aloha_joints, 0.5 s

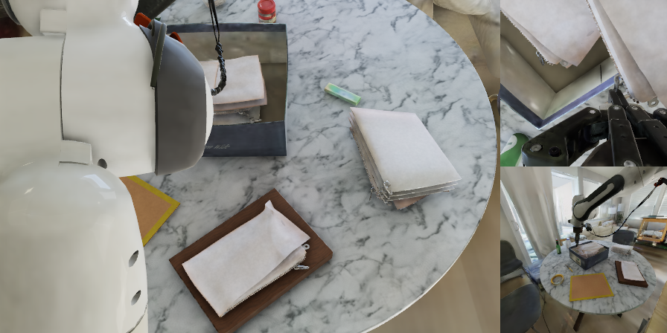R joints -12 33 27 -91 -17 128 -33, 708 129 190, 11 4 -99, -78 62 -7, 1. Camera -10 -192 869, 55 10 -83, 5 -99 -9
[-0.210, 0.574, 0.468, -1.590, -0.292, 2.229, -0.572, 0.01]

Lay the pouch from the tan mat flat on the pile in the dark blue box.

[-0.214, 0.796, 0.456, -1.277, -0.317, 2.127, -0.843, 0.00]
